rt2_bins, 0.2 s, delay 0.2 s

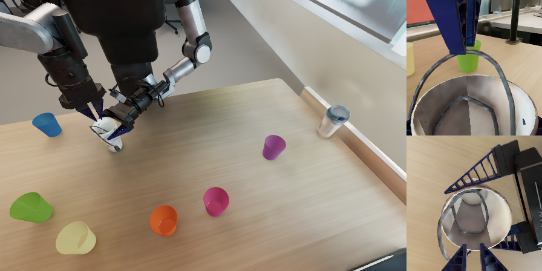R 314 -143 180, -6 -2 -100, -39 92 1, 15. L 318 -155 109, 66 -75 -3, -76 -66 0, 79. Camera 852 62 645, -61 20 -77, 28 96 2

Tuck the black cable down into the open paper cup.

0 135 128 130 127 135 133 216 128 128 128 128 128 128 65
